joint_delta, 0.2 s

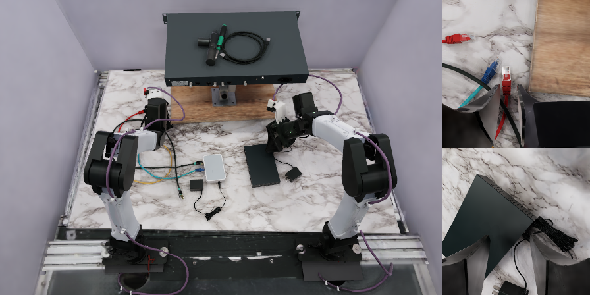R joints 10 104 66 -27 -32 -21, 357 -156 62, 25 60 -76, 66 -68 -32, 50. L joints -10 110 56 21 -16 -14, 484 258 50, 84 13 -52, 18 -98 4, 23. Camera -156 40 965, 49 -1 -87, -2 -100 0

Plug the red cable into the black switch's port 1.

R500500500500500500501 L501500500496506500499
